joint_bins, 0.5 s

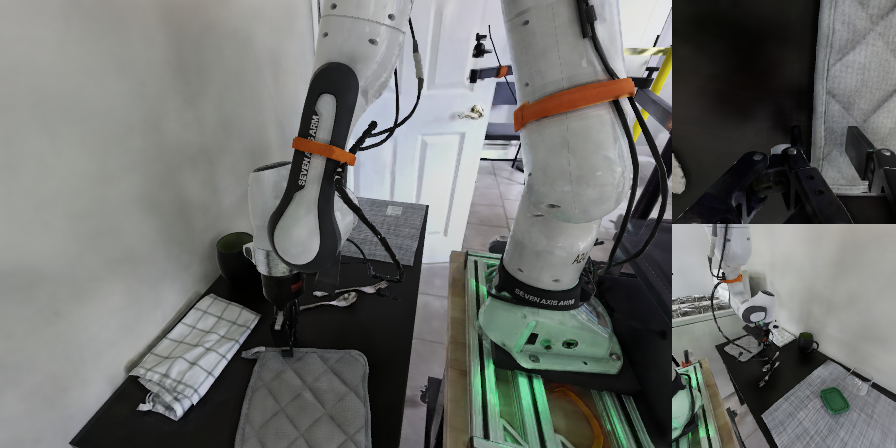R joints -16 22 29 -148 11 167 -13, 409 145 26, -6 21 -98, -23 95 22, 34. Camera 176 502 556, 28 -80 -54, -95 -30 -4

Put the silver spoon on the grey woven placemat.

109 79 137 113 130 96 106 84
